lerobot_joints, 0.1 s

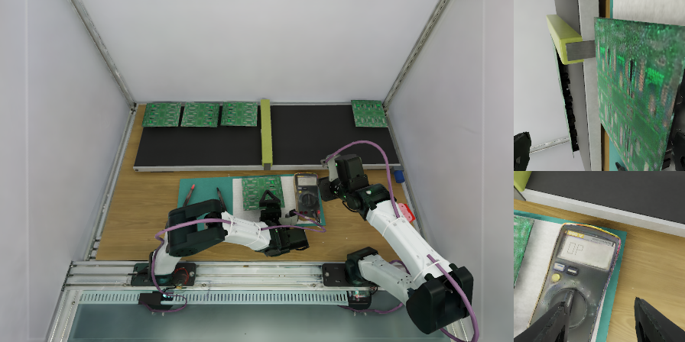R joints 20 56 42 -37 2 3, 262 -216 155, 60 18 -78, 28 -96 -1, 41. L joints -79 117 65 -23 -70 17, 224 -28 74, 94 9 -34, -34 -1 -94, 88. Camera -164 7 950, 51 0 -86, 0 -100 0
{"right_j1.pos": 19.6, "right_j2.pos": 56.1, "right_j3.pos": 42.1, "right_j4.pos": -37.1, "right_j5.pos": 2.0, "right_j6.pos": 3.1, "right_grip.pos": 47, "left_j1.pos": -79.2, "left_j2.pos": 116.8, "left_j3.pos": 64.5, "left_j4.pos": -23.4, "left_j5.pos": -70.2, "left_j6.pos": 16.8, "left_grip.pos": 99}

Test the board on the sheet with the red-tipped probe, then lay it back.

{"right_j1.pos": 19.6, "right_j2.pos": 56.2, "right_j3.pos": 42.1, "right_j4.pos": -37.1, "right_j5.pos": 2.0, "right_j6.pos": 3.1, "right_grip.pos": 45, "left_j1.pos": -83.7, "left_j2.pos": 118.1, "left_j3.pos": 69.6, "left_j4.pos": -48.0, "left_j5.pos": -68.5, "left_j6.pos": -1.5, "left_grip.pos": 100}
